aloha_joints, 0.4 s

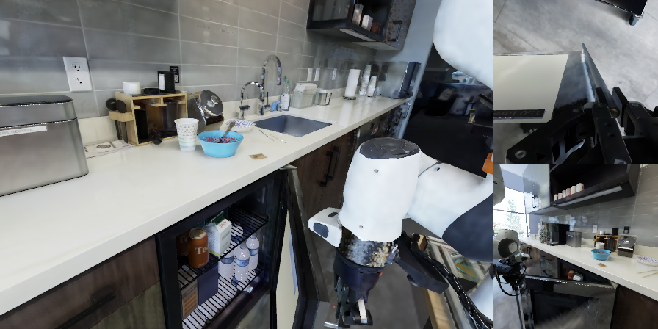R joints 12 9 3 -169 -25 177 19, 277 118 -106, -3 -1 -100, -35 94 0, 13. Camera 337 482 332, 37 -84 -40, -90 -42 5
[0.206, 0.160, 0.060, -2.944, -0.442, 3.085, 0.338, 0.15]

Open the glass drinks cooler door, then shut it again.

[0.174, 0.251, 0.144, -2.749, -0.292, 2.974, 0.363, 0.00]
